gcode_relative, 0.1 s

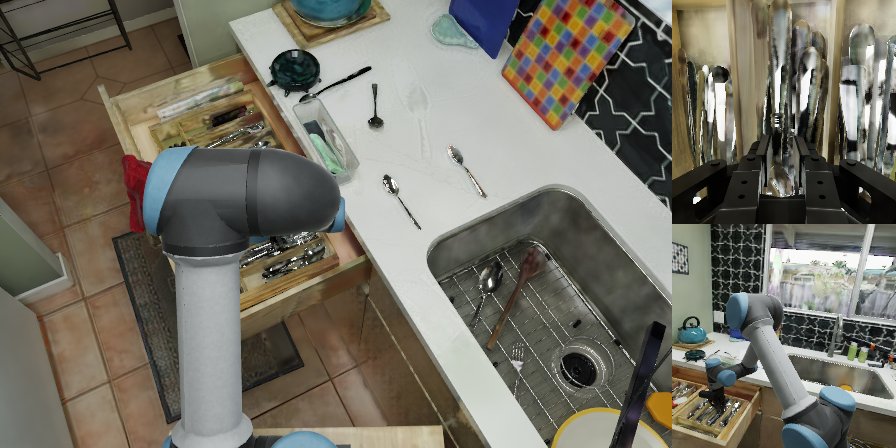R 571 98 -150, -12 -5 -99, 91 40 -13, 18. Camera -91 -41 1058, 51 -1 -86, -2 -100 0

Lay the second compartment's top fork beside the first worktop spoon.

G91 G1 X-0.9 Y-0.5 Z1.1 A0.0 B0.0 C0.0 S0.0
